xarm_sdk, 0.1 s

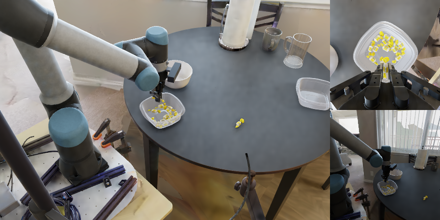R 387 -6 112, 1 0 -100, -90 -44 0, 11. Camera -208 -646 916, 49 50 -71, 71 -70 0
arm.set_servo_cartesian([387.2, -6.2, 112.0, -179.7, -0.4, -63.6])
arm.set_gripper_position(106)

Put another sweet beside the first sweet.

arm.set_servo_cartesian([387.0, -6.9, 110.0, -179.9, -0.1, -63.3])
arm.set_gripper_position(0)
